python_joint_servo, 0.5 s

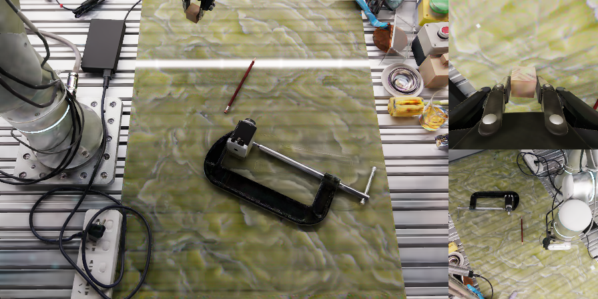R joints 33 -22 27 122 -9 39 2, 286 309 86, -16 -16 -97, 89 -45 -7, 31. Camera 358 -358 835, 0 37 -93, 100 0 0
arm.servo_j([0.570, -0.383, 0.479, 2.135, -0.153, 0.677, 0.027])
arm.gripper.move(0.031)

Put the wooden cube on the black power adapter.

arm.servo_j([0.827, -0.228, 0.718, 2.426, -0.069, 0.769, 0.335])
arm.gripper.move(0.000)
